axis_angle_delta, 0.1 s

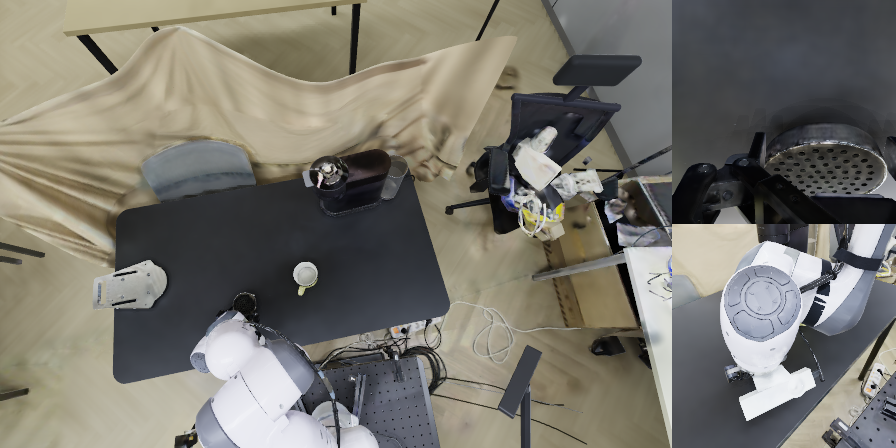R 423 273 13, 43 -12 -89, 27 96 0, 86. Camera 312 -68 1258, 31 -5 -95, -15 -99 0

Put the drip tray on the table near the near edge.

position: 0.4 0.0 -0.2; rotation: -0.37 -0.75 0.54 1.3; gripper: 4.7
